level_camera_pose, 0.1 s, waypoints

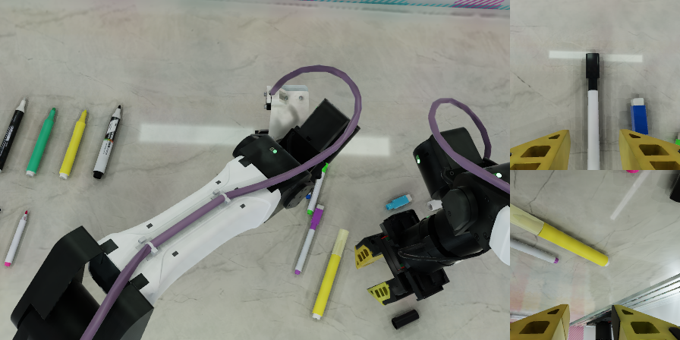R 154 658 97, -47 86 -20, 38 -1 -92, 27. L 45 711 311, -1 80 60, 100 1 0, 32. Camera 755, 0 94 35, 100 0 0
R539665274453586480538499408027 L511678328499580560600501500032

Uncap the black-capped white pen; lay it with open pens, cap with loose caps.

R539664274454586480539500408028 L511678327500581559600501499032
